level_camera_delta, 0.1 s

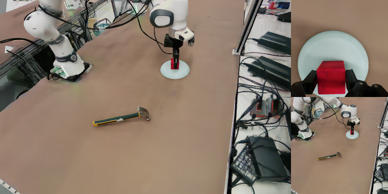R 121 595 783, 0 100 0, -9 0 -100, 50. Camera 646, -8 75 66, 99 11 0

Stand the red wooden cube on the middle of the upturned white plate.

R500500500500500500465
